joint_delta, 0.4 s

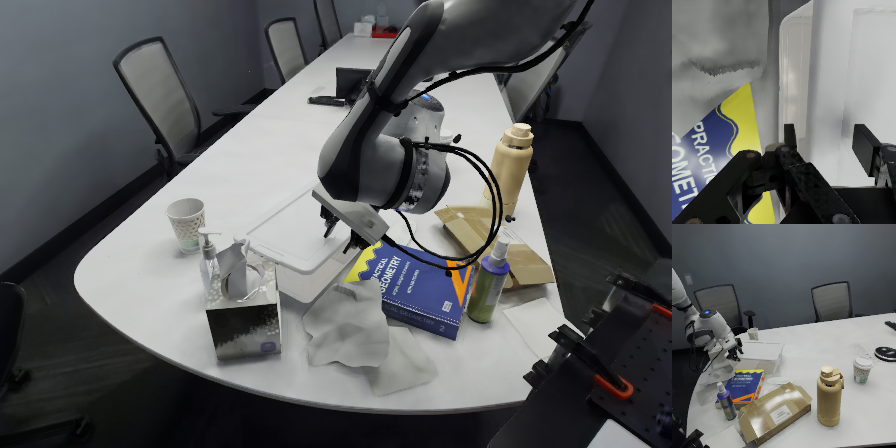R joints 18 45 3 -116 53 186 37, 623 161 120, 37 12 -92, 88 28 39, 47. Camera 142 573 606, 63 -53 -57, -63 -77 2

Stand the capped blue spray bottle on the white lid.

R504504498504500505501509
